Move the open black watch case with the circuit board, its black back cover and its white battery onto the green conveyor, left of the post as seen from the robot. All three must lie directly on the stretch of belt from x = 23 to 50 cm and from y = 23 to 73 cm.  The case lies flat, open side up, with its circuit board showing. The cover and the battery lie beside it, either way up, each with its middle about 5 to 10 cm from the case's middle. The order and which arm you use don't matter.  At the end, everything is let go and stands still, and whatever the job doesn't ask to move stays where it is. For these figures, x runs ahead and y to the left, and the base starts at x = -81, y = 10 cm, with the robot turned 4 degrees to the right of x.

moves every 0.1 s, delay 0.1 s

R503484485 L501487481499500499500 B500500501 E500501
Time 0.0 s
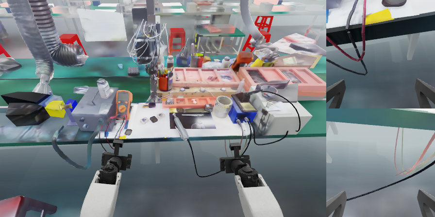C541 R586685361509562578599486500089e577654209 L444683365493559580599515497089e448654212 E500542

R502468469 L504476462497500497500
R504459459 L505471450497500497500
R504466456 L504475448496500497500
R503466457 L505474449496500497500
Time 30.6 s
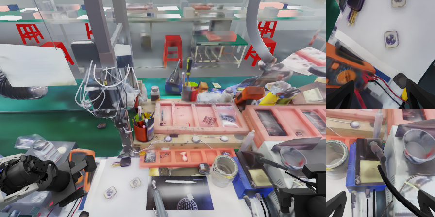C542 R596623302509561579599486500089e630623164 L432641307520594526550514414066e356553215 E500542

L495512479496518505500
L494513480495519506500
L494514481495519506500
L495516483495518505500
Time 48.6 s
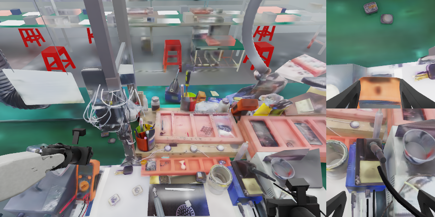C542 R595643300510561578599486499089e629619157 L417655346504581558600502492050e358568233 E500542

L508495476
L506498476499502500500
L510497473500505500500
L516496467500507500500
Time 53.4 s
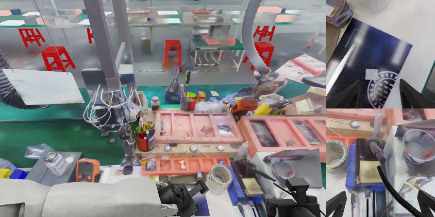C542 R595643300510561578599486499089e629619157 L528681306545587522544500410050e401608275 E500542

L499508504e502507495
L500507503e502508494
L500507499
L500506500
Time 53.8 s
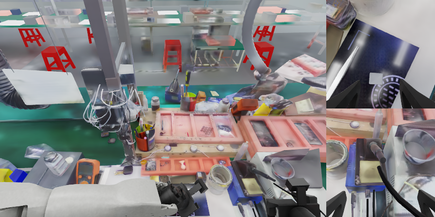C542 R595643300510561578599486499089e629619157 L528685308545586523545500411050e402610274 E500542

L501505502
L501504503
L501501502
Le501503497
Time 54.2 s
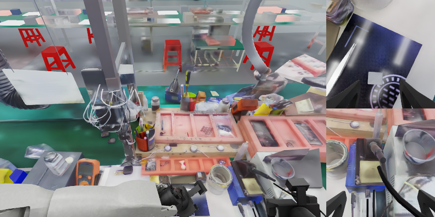C542 R595643300510561578599486499089e629619157 L528687308544587523545501411050e402611273 E500542

L501497501e501502497
hold
L500498502
L500497503
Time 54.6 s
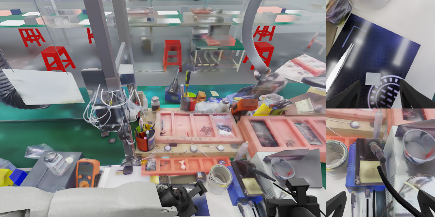C542 R595643300510561578599486499089e629619157 L528688307545586523545500411050e402612272 E500542

L500497502
L500498502
L500498502
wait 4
L499502501
L499504503500502500500
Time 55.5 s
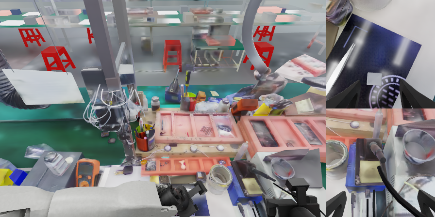C542 R595643300510561578599486499089e629619157 L528688308545587522545500411050e402612273 E500542

L499504506
L499503506500502500500
L501503505
L501504504501502499500e502504496
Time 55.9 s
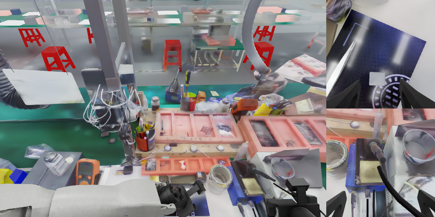C542 R595643300510561578599486499089e629619157 L527690309545587520542499409050e402611273 E500542

L501506503e501506494
L500507500
L499508498
L501507498
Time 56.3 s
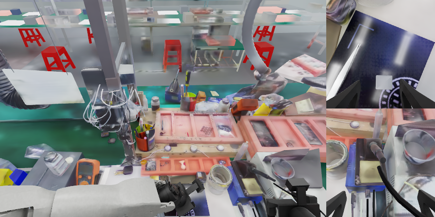C542 R595643300510561578599486499089e629619157 L527692312545587521541500409050e403612273 E500542

L502507499
L502507498
L502505498e502507493
L501504498e502507493
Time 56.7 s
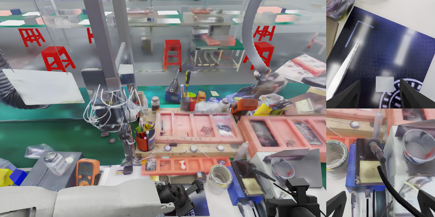C542 R595643300510561578599486499089e629619157 L527694312546587521541500409050e403613272 E500542

L501505496
L500504497
L501503498
L501504499
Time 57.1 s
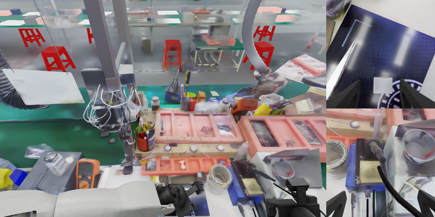C542 R595643300510561578599486499089e629619157 L527695311546586521541500409050e404615271 E500542

L500500500
L500500500
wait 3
L500502499
L500501499500500500466
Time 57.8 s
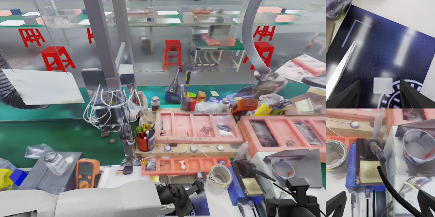C542 R595643300510561578599486499089e629619157 L527695312546586521541500409050e404615271 E500542

L500501500500500500466
L501501497499500500479
L501501495499500500493
L501501496499500500493
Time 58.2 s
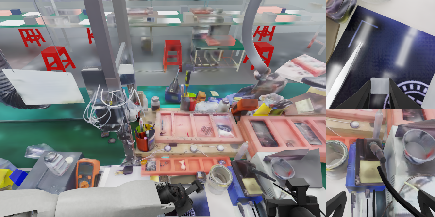C542 R595643300510561578599486499089e629619157 L527695313546586522542501409023e404615271 E500542

L501501496499501500493
L500496496
L500492497
L499484499
L500475502
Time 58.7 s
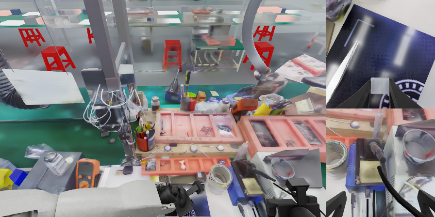C542 R595643300510561578599486499089e629619157 L528695311546587520541499409023e404614271 E500542

L499464506
L498457510503499499490
L499468512503499499490
L498485509503499500490
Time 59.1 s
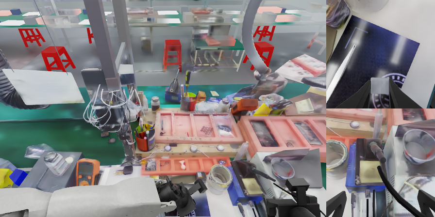C542 R595643300510561578599486499089e629619157 L528684309547586518540498408023e402612271 E500542

L497496507502499501504
L498498504
L498497504501499500490
L499496505
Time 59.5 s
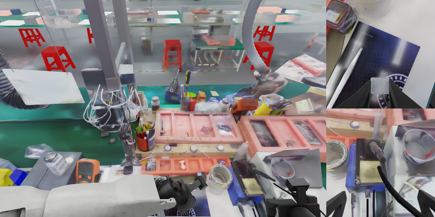C542 R595643300510561578599486499089e629619157 L528682310546586519540499408023e401611272 E500542

L499497504
L500498502501500500504
L500498502
L500498502501500500490
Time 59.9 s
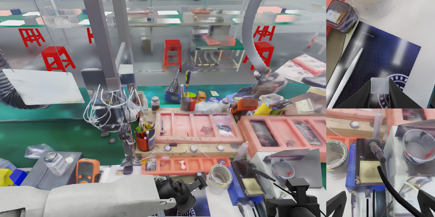C542 R595643300510561578599486499089e629619157 L528682310546586520540499409023e401611272 E500542

L500498501
hold
L500499500500500500504
hold
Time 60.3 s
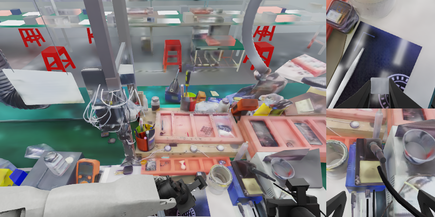C542 R595643300510561578599486499089e629619157 L528682311546586520541500409023e401611272 E500542

L490478500500500500490
L480458500
L469461502500498500490
L462475507502495500504e468470491
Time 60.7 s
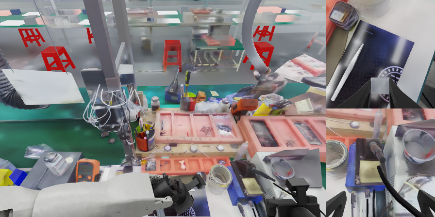C542 R595643300510561578599486499089e629619157 L524673309547586519540499409023e396608270 E500542

L459488502501494500500e468471487
L471494498499497500490
L473493501500495500490
L471492501501492499490
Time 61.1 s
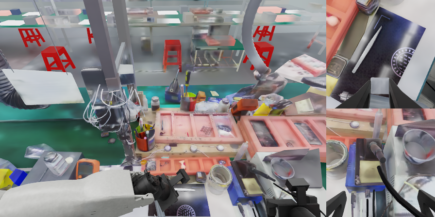C542 R595643300510561578599486499089e629619157 L510669311544587523546500411023e385599266 E500542

L465491499501489499504
L470498497500492500500
L471499496499493500490
L469495497500492499490e480482480
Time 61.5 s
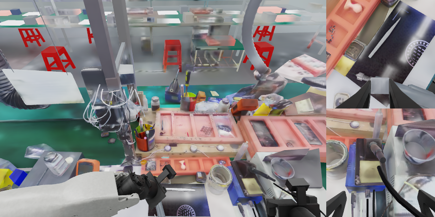C542 R595643300510561578599486499089e629619157 L498666313542586530557502418023e377594258 E500542

L464493497500490499504e478479476
L469495501501492500500
L471495500501492500490
L470493500501491499490
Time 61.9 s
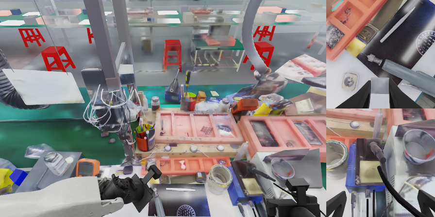C542 R595643300510561578599486499089e629619157 L486665312539585535566502425023e370588250 E500542

L464493497500490499490
L469497498500493501504
L470496499500492500500
L469495499500491499490
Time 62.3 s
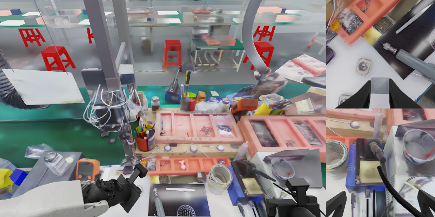C542 R595643300510561578599486499089e629619157 L475663312535585540574502432023e365582242 E500542

L464493498500490499490
L470496499500492501490
L471496500501492500504
L471494499501492499500
